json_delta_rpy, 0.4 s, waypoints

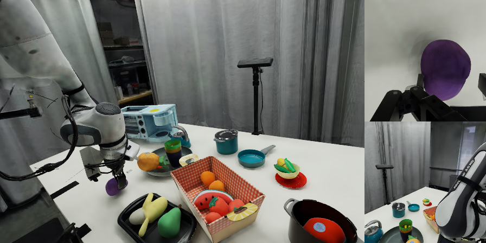R 409 194 53, 1 38 -92, 23 90 38, 75. Camera 186 -465 464, 66 68 -31, 67 -72 -16

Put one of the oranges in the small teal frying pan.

{"arm": {"position": {"x": 41.5, "y": -119.4, "z": 94.8}, "rotation": {"roll": -1.4, "pitch": -3.1, "yaw": -28.2}, "grip": 0.80}}
